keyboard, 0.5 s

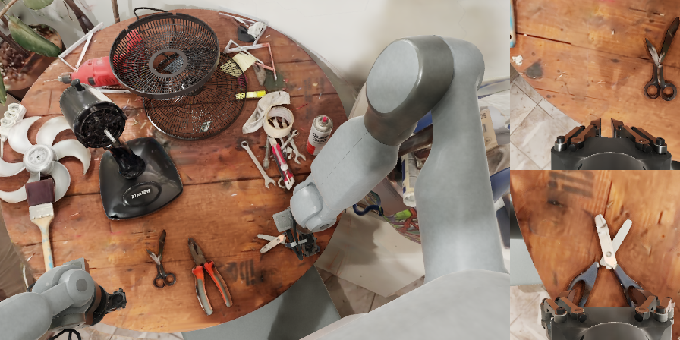R 118 1063 230, 0 100 0, -34 0 94, 89. L -323 995 45, 0 100 0, 95 0 31, 16. Camera 1075, 0 93 37, 100 0 0

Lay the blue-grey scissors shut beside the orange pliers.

R> x4 L> x1
